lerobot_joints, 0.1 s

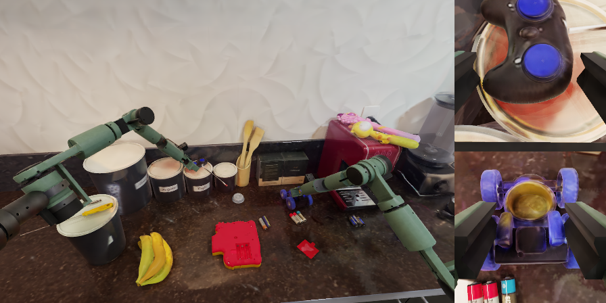R joints 132 -70 -96 -85 27 81 12, 763 -302 72, 63 15 -76, 21 -98 -1, 47. L joints 11 81 -39 -27 -83 59 36, 882 148 138, 33 -52 -79, -85 -53 0, 68. Torso joints 643. Base. Camera 98 -2 690, 85 0 -53, -1 -100 -1
{"right_j1.pos": 132.3, "right_j2.pos": -70.1, "right_j3.pos": -96.1, "right_j4.pos": -84.8, "right_j5.pos": 27.0, "right_j6.pos": 81.4, "right_j7.pos": 11.8, "right_grip.pos": 63, "left_j1.pos": 10.6, "left_j2.pos": 81.0, "left_j3.pos": -39.0, "left_j4.pos": -27.4, "left_j5.pos": -82.9, "left_j6.pos": 59.4, "left_j7.pos": 36.4, "left_grip.pos": 90, "t1.pos": 642.9, "forward.pos": 0.0, "left.pos": 0.0, "turn_left.pos": 0.0}

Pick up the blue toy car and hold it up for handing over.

{"right_j1.pos": 132.7, "right_j2.pos": -70.1, "right_j3.pos": -96.0, "right_j4.pos": -85.2, "right_j5.pos": 27.3, "right_j6.pos": 83.4, "right_j7.pos": 11.8, "right_grip.pos": 4, "left_j1.pos": 10.6, "left_j2.pos": 80.0, "left_j3.pos": -39.0, "left_j4.pos": -29.7, "left_j5.pos": -82.8, "left_j6.pos": 60.1, "left_j7.pos": 34.8, "left_grip.pos": 92, "t1.pos": 642.9, "forward.pos": 0.0, "left.pos": 0.0, "turn_left.pos": 0.0}
